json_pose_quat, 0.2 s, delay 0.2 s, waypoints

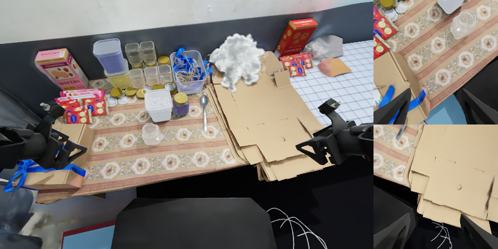R 411 -320 201, 41 23 -88, 50 -86 1, 70. L 402 334 208, 41 -23 -88, -50 -87 -1, 69. Base. Camera 220 24 628, 50 0 -86, -1 -100 0
{"right": {"position": [0.411, -0.320, 0.201], "rotation": [0.060, -0.937, -0.253, -0.235], "gripper": 0.070}, "left": {"position": [0.402, 0.334, 0.208], "rotation": [0.059, 0.937, -0.250, 0.236], "gripper": 0.069}, "base": [0.000, 0.000, 0.000]}

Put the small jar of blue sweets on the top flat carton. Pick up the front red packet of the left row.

{"right": {"rotation": [0.056, -0.936, -0.250, -0.240], "gripper": 0.071}, "left": {"position": [0.403, 0.335, 0.209], "rotation": [0.058, 0.937, -0.250, 0.237]}, "base": [0.020, 0.001, 0.000]}
